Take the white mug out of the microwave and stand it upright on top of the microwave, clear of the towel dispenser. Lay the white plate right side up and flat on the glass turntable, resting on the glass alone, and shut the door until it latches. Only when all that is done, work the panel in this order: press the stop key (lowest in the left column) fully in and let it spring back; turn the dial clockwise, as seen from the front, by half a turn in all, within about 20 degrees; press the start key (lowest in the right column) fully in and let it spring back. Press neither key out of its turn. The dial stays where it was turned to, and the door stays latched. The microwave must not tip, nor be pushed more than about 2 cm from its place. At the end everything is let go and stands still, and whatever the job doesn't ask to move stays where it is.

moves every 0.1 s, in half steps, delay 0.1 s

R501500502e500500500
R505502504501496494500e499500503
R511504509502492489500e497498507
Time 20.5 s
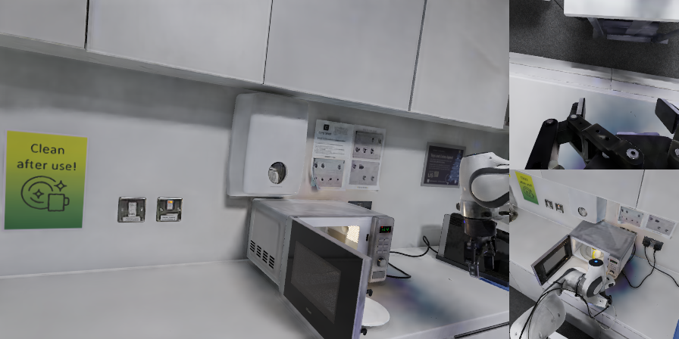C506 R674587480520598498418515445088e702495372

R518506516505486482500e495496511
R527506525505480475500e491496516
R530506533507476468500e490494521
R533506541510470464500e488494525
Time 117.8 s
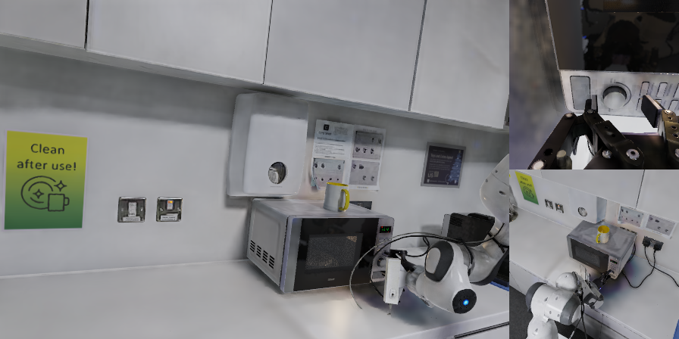C506 R628604538480511597497401511060e677499420

R494500499
R496498498
hold
hold
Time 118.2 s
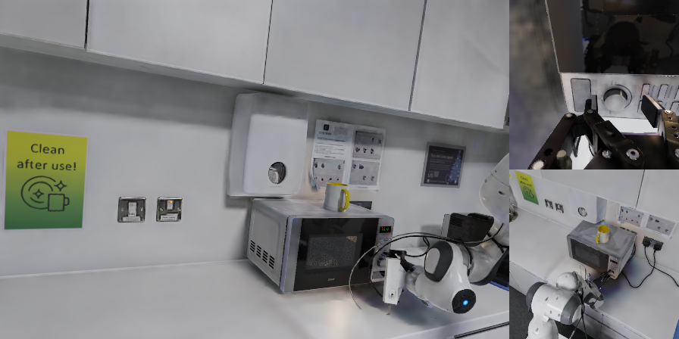C506 R627604538479511597498401511060e677499420

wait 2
R500500500
R498500504
R497502507
R496502508
R495504511
R495508511
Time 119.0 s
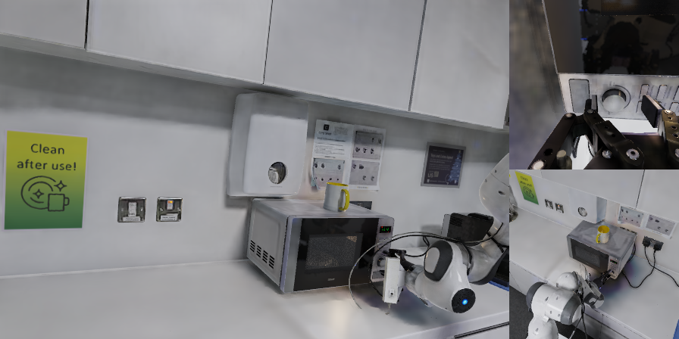C506 R627603539479511597498401511060e676499421

R493508512
R493510512
R495510513
R495510513
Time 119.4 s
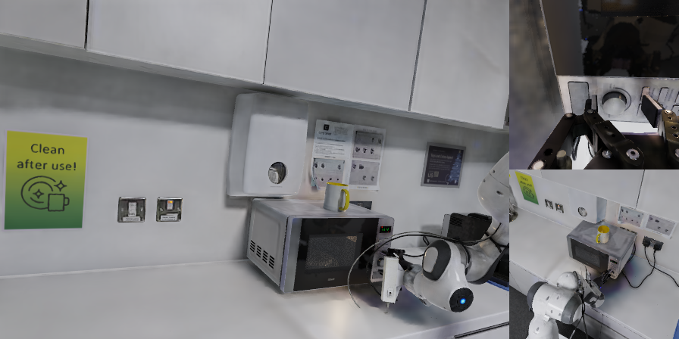C506 R626604540479511597499401511060e676499421

R495510513
R495510513
R495508513
R495508513
R495508513
R495508513
R495508513
R495508513
R495508513
R495510513
R495508513
R495508513
R498506504
R502502496
R507500486
R511498478
R511496478
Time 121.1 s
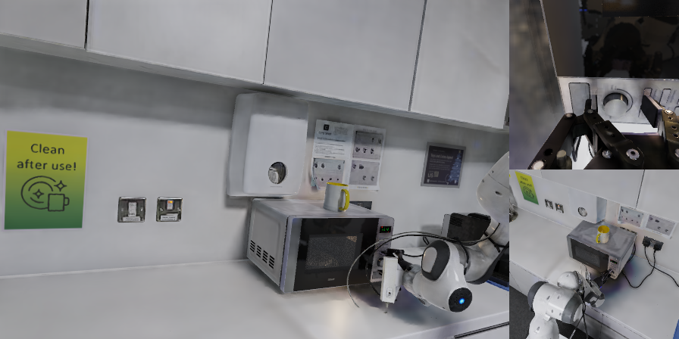C506 R626604540479511597498401511060e676500422

R513494477503500501493
R516494477506498501493
R515494483508496502495
R515494490511496502500
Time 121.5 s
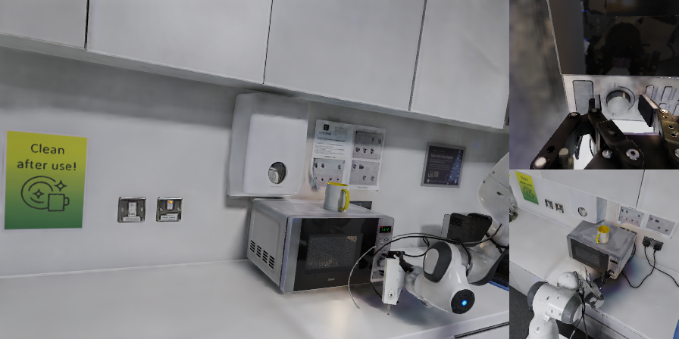C506 R627605538478511597498401511053e676499422

R514496495508498502500
R511498498507500500500
R508500502
R505502504
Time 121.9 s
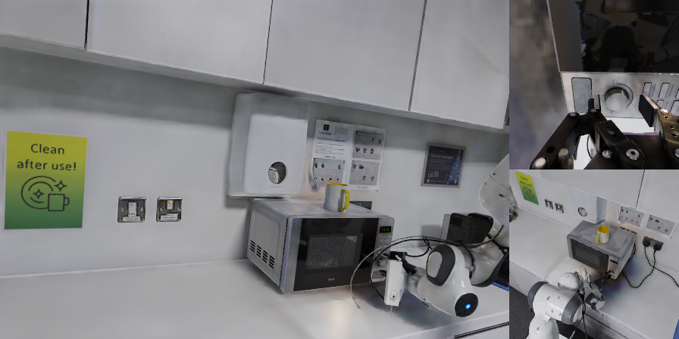C506 R627604538477508597499400508054e676500422

R504504507
R503504508
R503502508
R503502508
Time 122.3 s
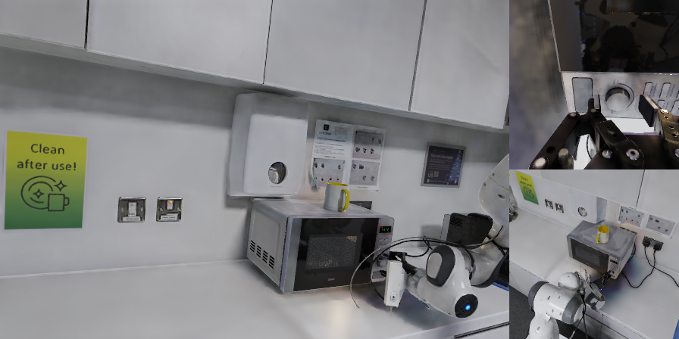C506 R627605539477508597498400508054e676500422

R504500507
R504500507
R504500507
R503502505
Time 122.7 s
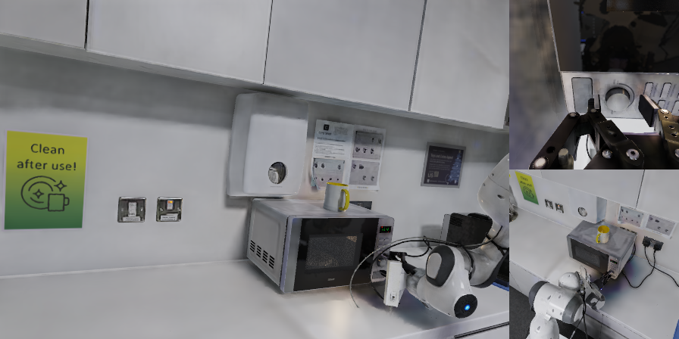C506 R628605539477507597498400507054e676500423

hold
hold
hold
R496498498
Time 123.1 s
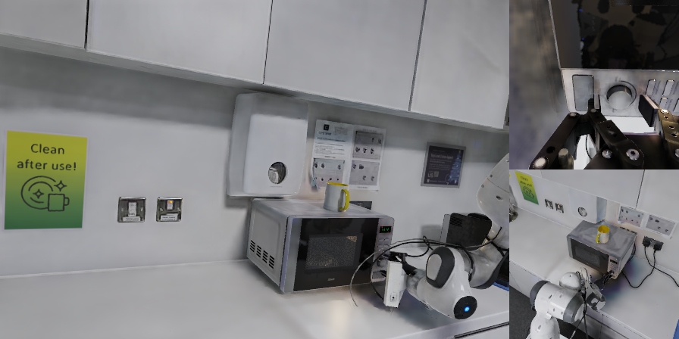C506 R628605540477507597498400506054e676500424

R496498498
hold
hold
hold
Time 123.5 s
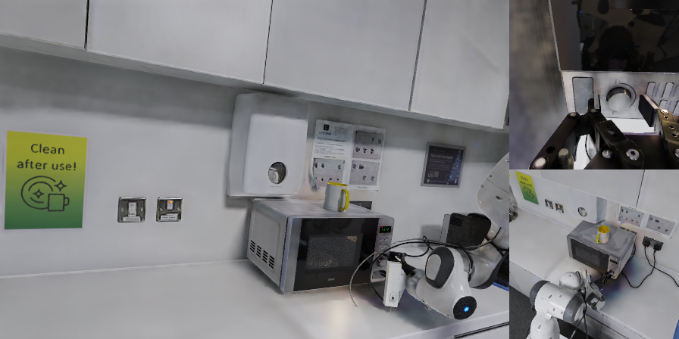C506 R628605540477507597498400506054e676500424

hold
hold
R502498499501500502460
R502498499501500502460
R502498499500500500460
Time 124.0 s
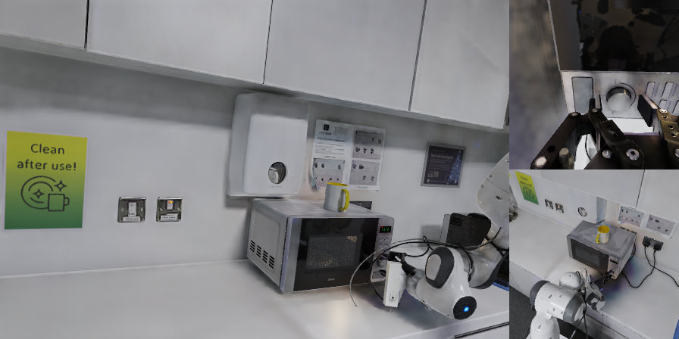C506 R628605540477506597499400506047e676500424

R501500497500500500460
R501500497500500500468
R501500497500500500471
R501500497500500500471
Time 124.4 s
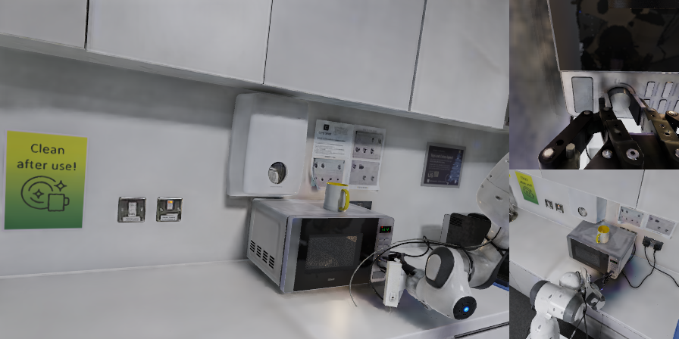C506 R628605540477506597499400506029e676500424

R501500497500500500471
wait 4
R499500503496500512490
R496500508494502523490
R495500513493502529490
R495500513491502540490
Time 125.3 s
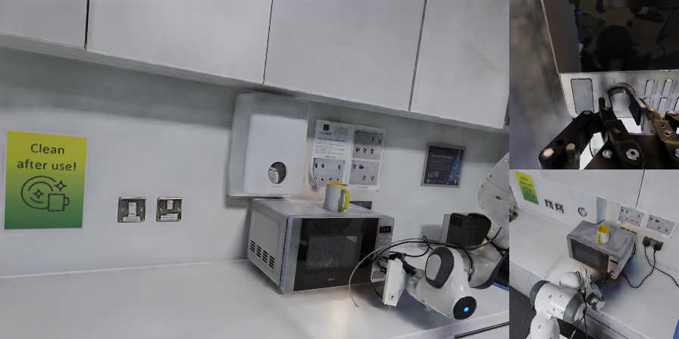C506 R628605540477506597507401508029e676500424

R495500513488502549490
R495500513483504564490
R495500513481504576490
R495500513479506590490
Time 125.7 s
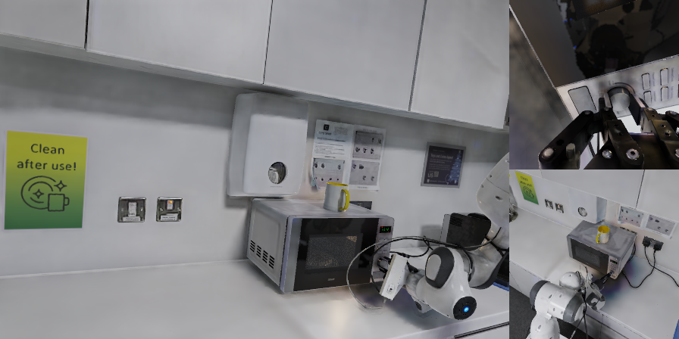C506 R628605540477506597536408514029e676500424

R495500513475506599490
R495500513473508613490
R495500513471508624490
R495500513467508633490
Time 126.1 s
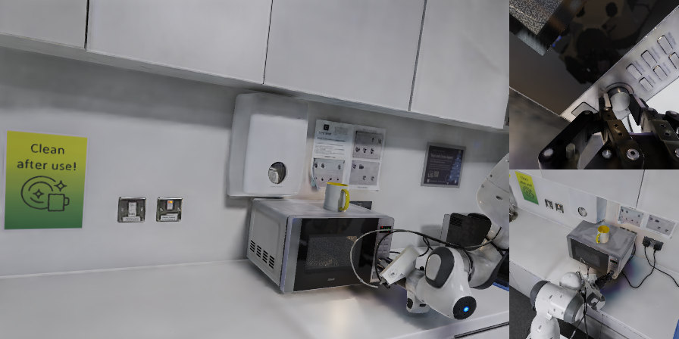C506 R628605540477506597579443522030e676500424

R495500513465508640490
R495498513465510645490
R495498513464510646490
R495498513464510643490
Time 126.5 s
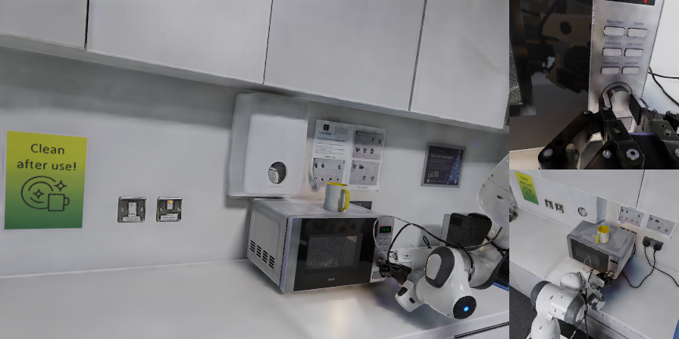C506 R628605540477506597596514522030e677500424

R495498513466508639490
R495498513468508631490
R495498513469508622490
R495498513473506610490
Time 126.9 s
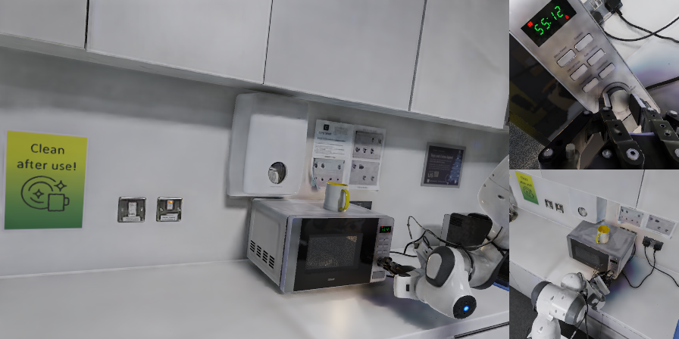C506 R628605540477506597565575511030e678500424

R495498513475506599490
R495498513479504587490e496502505
R495500513481504576490e496502505
R495498513483504567490
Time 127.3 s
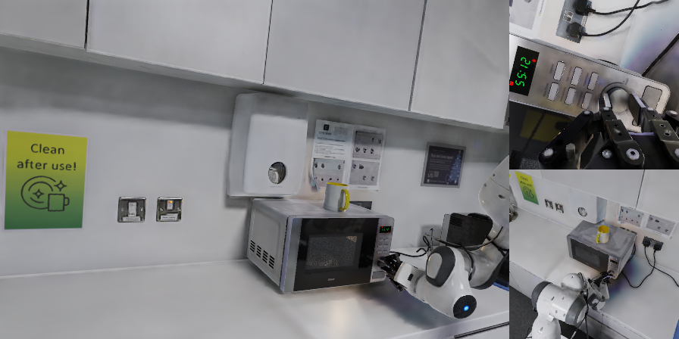C506 R628605540477506597524597500030e678500424

R495500513484502559490
R495500513489502541490
R495500513494500523490
R495500513495500511490
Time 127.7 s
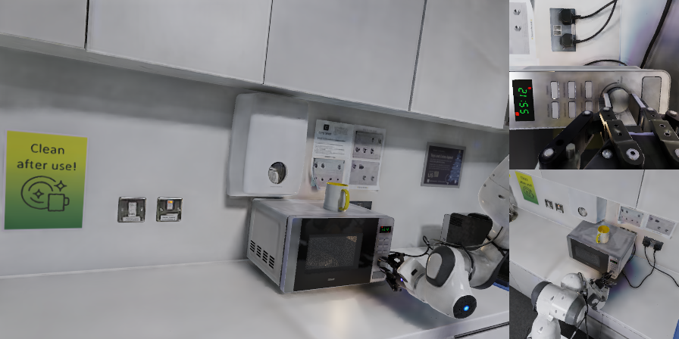C506 R628605540477506597500600494029e678500424

R495500513
R495500513
R495500513
R495500513
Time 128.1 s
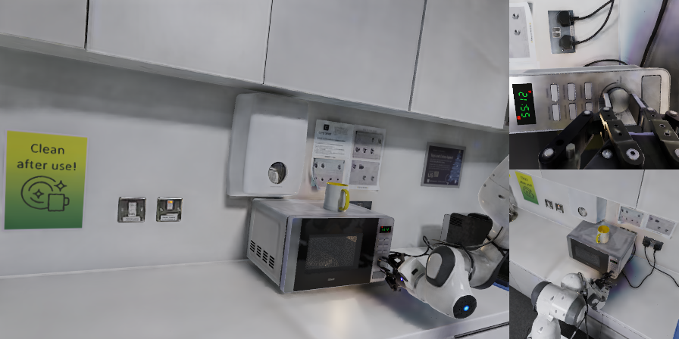C506 R628605540477506597498600493029e678500424

R495500513
R501500504498498501514
R504500495498500501513
R505498487500500500513
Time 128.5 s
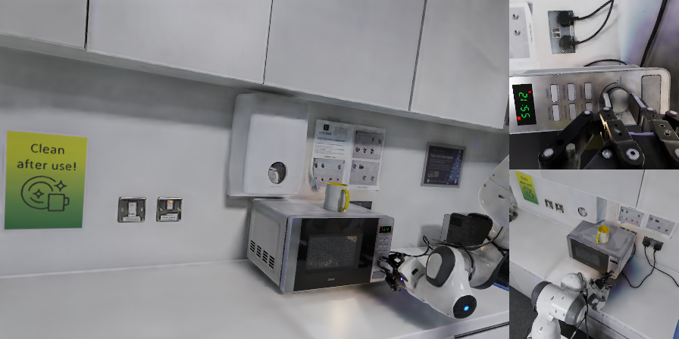C506 R628605540477506597498600493032e678500424

R510498479499500498507
R516496482498502497518
R524492486497504495518
R529488493496506493516
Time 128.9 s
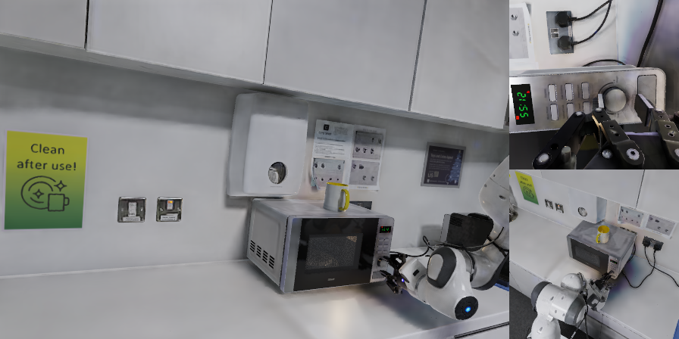C506 R629606538477507597498600493053e678500424

R532490497494508495507
R530490499493508493500
R530492501494510492500
R531494506494510492500
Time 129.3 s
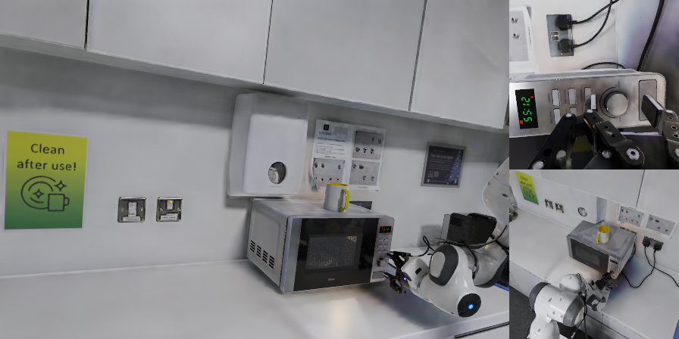C506 R631605539478509597499600491061e679499422

R527496504494510492500
R519496506496508493500
R512496511496508493500
R510496510496506493500
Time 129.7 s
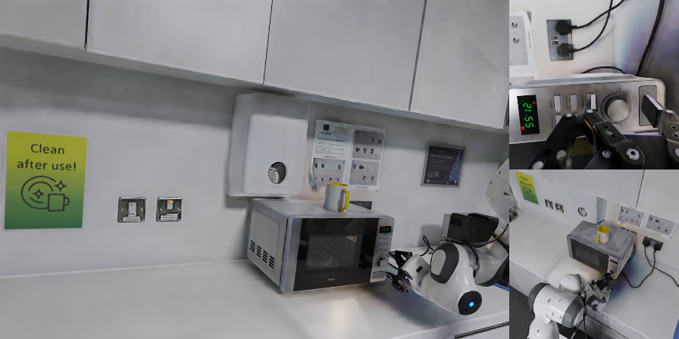C506 R632604539480509597499600490061e679499421

R510498510496506493500
R510498508496506493500
R512500507497506495500
R512500507497506495500
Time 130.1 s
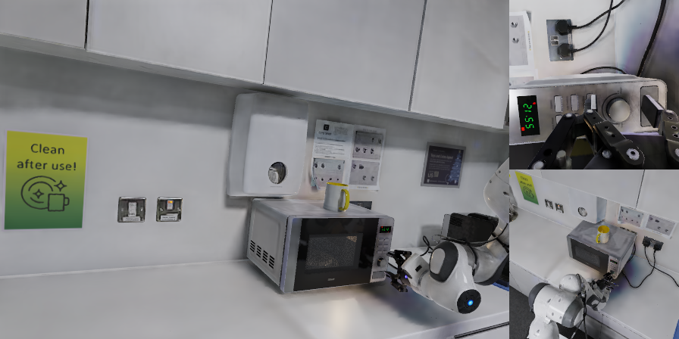C506 R632604540480510597499599490061e679499421

R512500507497506495500
R508498504498504494500
R504498502
hold
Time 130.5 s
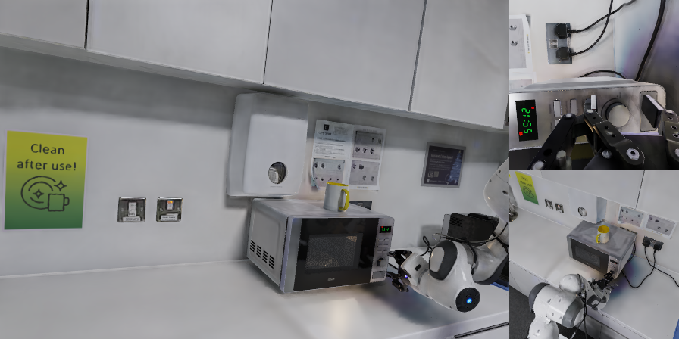C506 R634604541482511598502599489061e679499421

hold
hold
hold
hold
